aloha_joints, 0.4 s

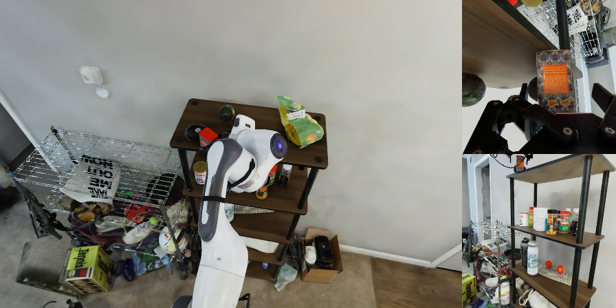R joints 11 -5 -13 -79 49 104 -60, 610 156 746, 41 72 -57, -86 51 3, 88. Camera -20 -75 1469, 63 15 -76, 23 -97 0
[0.190, -0.086, -0.227, -1.384, 0.848, 1.819, -1.044, 1.00]

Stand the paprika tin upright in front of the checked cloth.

[0.196, -0.073, -0.214, -1.383, 0.825, 1.864, -1.037, 1.00]
